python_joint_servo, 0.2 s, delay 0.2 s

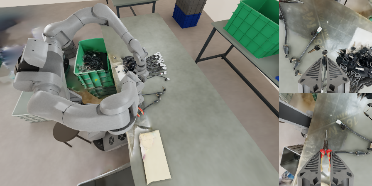R joints 46 -38 -132 -125 48 -49 37, 394 -134 72, 0 -1 -100, 95 30 0, 40. L joints -35 29 124 -96 -2 -1 -62, 524 97 78, 12 6 -99, -41 91 1, 18. Camera 302 -506 949, 15 49 -86, 96 -29 1
right.servo_j([0.795, -0.655, -2.302, -2.186, 0.834, -0.857, 0.647])
right.gripper.move(0.040)
left.servo_j([-0.612, 0.502, 2.173, -1.678, -0.039, -0.019, -1.082])
left.gripper.move(0.018)

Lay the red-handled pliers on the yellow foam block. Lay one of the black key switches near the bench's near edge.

right.servo_j([0.889, -0.816, -2.430, -2.222, 0.663, -0.744, 0.752])
right.gripper.move(0.000)
left.servo_j([-0.699, 0.561, 2.245, -1.797, -0.010, -0.076, -1.024])
left.gripper.move(0.000)
